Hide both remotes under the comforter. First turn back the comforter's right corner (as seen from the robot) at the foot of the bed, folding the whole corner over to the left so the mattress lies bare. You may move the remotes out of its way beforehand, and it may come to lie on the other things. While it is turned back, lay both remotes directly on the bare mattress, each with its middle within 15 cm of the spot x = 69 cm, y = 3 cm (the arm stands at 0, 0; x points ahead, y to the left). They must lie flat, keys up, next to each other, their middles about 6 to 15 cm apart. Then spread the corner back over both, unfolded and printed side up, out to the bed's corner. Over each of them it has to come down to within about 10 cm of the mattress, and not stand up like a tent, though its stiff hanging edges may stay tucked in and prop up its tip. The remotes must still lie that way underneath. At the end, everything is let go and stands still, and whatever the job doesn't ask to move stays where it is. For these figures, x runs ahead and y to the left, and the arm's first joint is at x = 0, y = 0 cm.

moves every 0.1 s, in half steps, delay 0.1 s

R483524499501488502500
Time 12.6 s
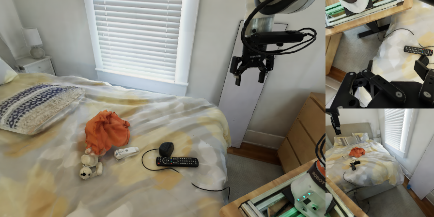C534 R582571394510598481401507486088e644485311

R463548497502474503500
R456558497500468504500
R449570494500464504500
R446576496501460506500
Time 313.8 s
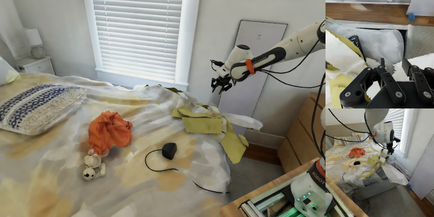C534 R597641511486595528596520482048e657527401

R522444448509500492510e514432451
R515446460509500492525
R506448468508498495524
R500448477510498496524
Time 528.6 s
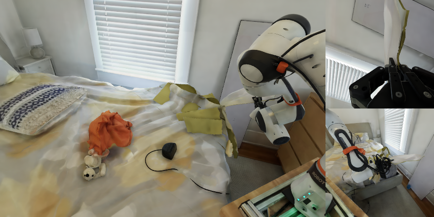C534 R643629476509496600536593501005e580532376

R511502495
R511502495
R511502495
R511502495
R511502495
R511502495
R511502495
R510502496
R510502496
R508502495
R508502495
R508502495
R509518499498508485495
R509532504499512472495
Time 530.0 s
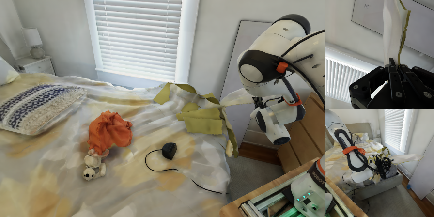C534 R644629476509496599536593501005e579532376

R509544506500512469495
R510556505500510474495
R512562504501508478495
R515562505500508481495
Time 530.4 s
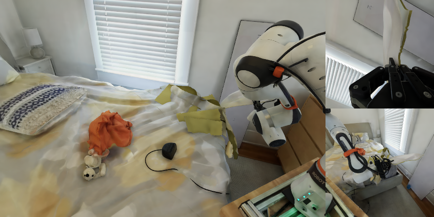C534 R643631476512493599544590501005e577536377

R515550505499506484495
R513548506499506487495
R513544506500506488495
R512542504500506488495
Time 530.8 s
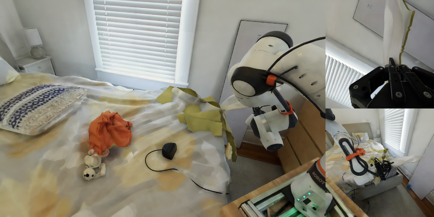C534 R644636476512491599549587502005e576543378

R509542504500506488495
R508544502499506491495
R507546503499506491495
R504548502497504492495
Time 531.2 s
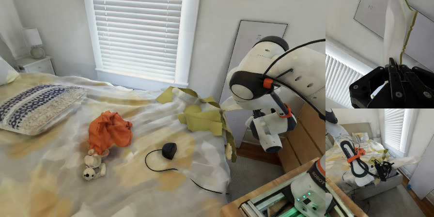C534 R645638476512488599551586504005e575547379

R501546502497504492495
R498542501496504493495
R498540501494504494495
R496538500494504494495
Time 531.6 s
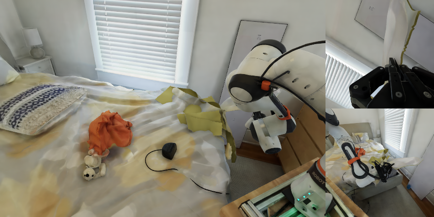C534 R646639477513487598552586505005e576549380

R496538500494504494495
R496538500494504494495
R496534500494502494495
R494528501495502496495
